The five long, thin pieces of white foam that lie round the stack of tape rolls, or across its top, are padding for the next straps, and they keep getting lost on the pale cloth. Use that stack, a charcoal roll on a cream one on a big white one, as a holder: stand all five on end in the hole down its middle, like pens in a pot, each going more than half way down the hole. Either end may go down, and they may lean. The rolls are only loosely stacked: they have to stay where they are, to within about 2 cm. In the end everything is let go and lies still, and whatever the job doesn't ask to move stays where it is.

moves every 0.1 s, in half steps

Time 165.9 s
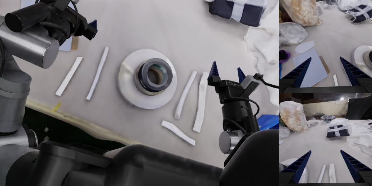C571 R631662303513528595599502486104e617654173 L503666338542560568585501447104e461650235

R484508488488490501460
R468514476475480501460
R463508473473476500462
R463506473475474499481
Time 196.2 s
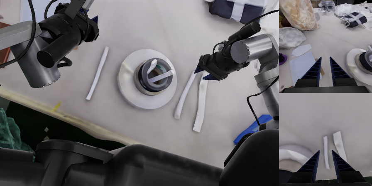C571 R625699301500600500587500451044e641617243 L511659333546555570584500446031e430604244

L495500506
L497500503
hold
hold
R500520500
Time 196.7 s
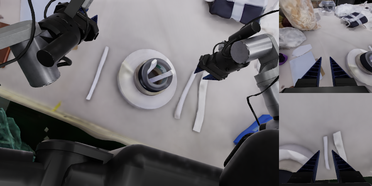C571 R625700301500600500587500452044e641617243 L511659334545555570584500446031e430604244

R501538502
R501542498
R503536497
R503530497
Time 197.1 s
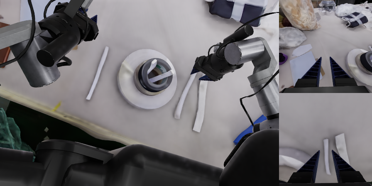C571 R624707301499600500588501452044e639620244 L511660334545555570584500446031e430604244

R503518497
R501514498
R502516499
R501518498
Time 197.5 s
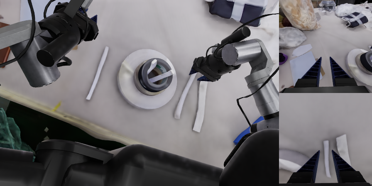C571 R624709301499600500588501452044e637621244 L511660334545555570584500446031e430604244

R503518497
R501518498
R501516498
R501508498
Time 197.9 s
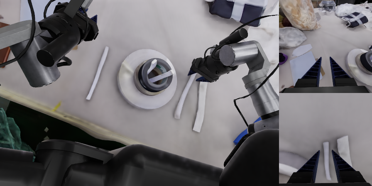C571 R624712301499600500587500452044e636622244 L511660334545555570584500446031e430604244

R501504498
R501502498
R503502497
R503502497
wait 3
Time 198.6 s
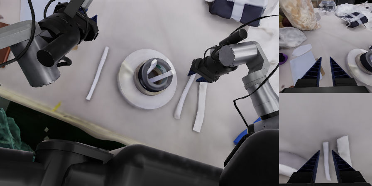C571 R624712301500600500588500452044e636622244 L511660334545555570584500446031e430604244

R500500500500500500465
R500500500500500500465
R500500500500500500479
hold
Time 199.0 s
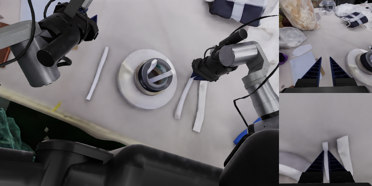C571 R625712301500600500588500452014e638622243 L511660334545555570584500446031e430604244

hold
hold
R500500500500500500505
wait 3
R510462499507500496500
R518426497515500494500
R526416496526498490500
R527424492533498486500
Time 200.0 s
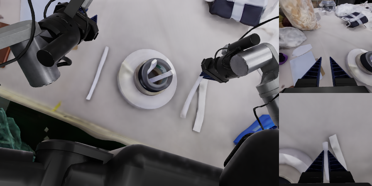C571 R630699300507599514587501450014e649618235 L511660334545555570584500446031e430604244

R524426489535496485500
R518424491533496486500
R518422491533494486500
R516422491533492486500
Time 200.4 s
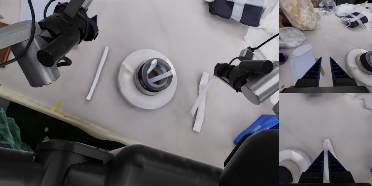C571 R636683299517591538588503452014e661611221 L511660334545555570584500446031e430604244

R510428491530484489500e533478436
R504434493529476492500e530476433
R502436493529476492500
R500436494527476492500
